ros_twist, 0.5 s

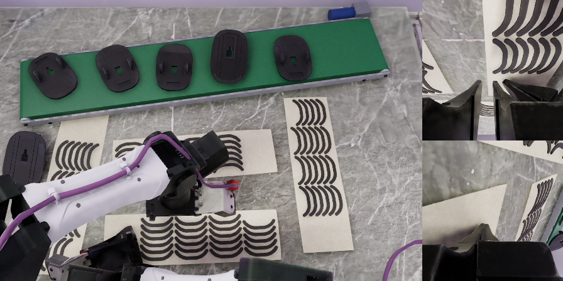R 159 151 14, 62 34 -71, 70 18 70, 0. L 202 87 53, -3 3 -100, -100 -6 3, 14. Camera 2 -5 863, 39 -1 -92, 3 -100 2

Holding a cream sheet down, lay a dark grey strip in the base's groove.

right_twist: {linear: {x: 0.000, y: 0.000, z: 0.000}, angular: {x: 0.00, y: 0.00, z: 0.00}}
right_gripper: {position: 0.000}
left_twist: {linear: {x: -0.025, y: 0.001, z: -0.006}, angular: {x: 0.00, y: 0.00, z: 0.00}}
left_gripper: {position: 0.014}
